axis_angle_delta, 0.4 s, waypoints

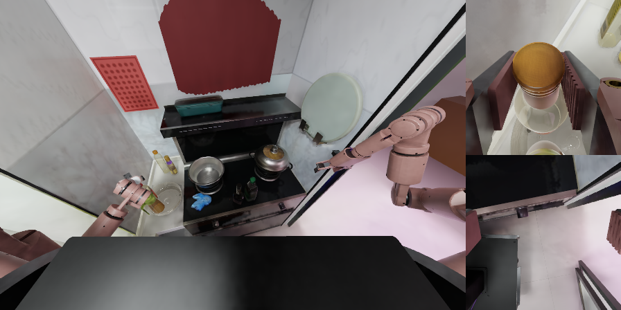R 436 -438 397, 30 0 -95, 4 -100 1, 81. L 462 554 262, 50 49 -71, 69 -72 -1, 29. Base. Camera 59 -1 904, 69 0 -72, 0 -100 0

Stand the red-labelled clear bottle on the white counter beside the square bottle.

right rotation: 0.61 0.15 0.78 0.1
left position: 0.1 -0.1 7.3; rotation: -0.71 0.60 -0.38 0.1; gripper: 0.0
base: 0.0 0.0 0.0
